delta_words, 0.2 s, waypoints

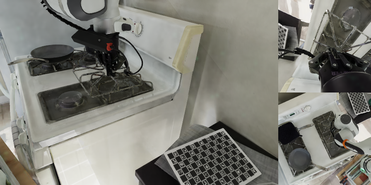R -97 312 634, 1 99 11, -83 -5 55, 16. Camera 410, 2 53 85, 100 -4 0

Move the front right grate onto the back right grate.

R right 45 down 3 away 30 ccw 1 tipleft 3 close 16
